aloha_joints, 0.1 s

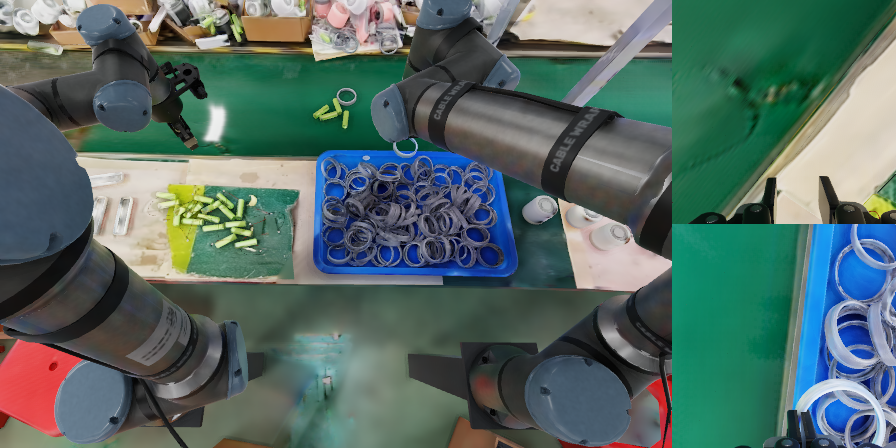R joints -58 -109 -103 -58 90 116, 552 -163 106, -1 0 -100, -99 -10 1, 4. L joints -73 -106 -112 -52 89 68, 547 370 83, 1 -1 -100, -78 -62 0, 29. Camera 69 3 747, 36 0 -93, 1 -100 0
[-1.276, -1.851, -1.950, -0.903, 1.558, 1.183, 0.34, -1.015, -1.898, -1.806, -1.014, 1.572, 2.022, 0.05]

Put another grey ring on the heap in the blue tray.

[-1.495, -1.938, -1.816, -0.953, 1.564, 0.737, 0.33, -1.009, -1.741, -2.013, -0.956, 1.575, 1.968, 0.00]
